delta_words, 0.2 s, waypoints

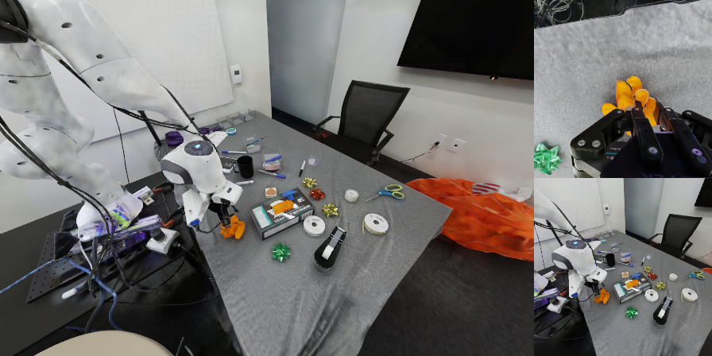R -195 567 368, -1 100 -2, -43 1 90, 20. Camera 618, -4 67 74, 100 6 0

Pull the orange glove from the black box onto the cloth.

R left 2 down 10 near 1 tipaway 1 ccw 1 close 20
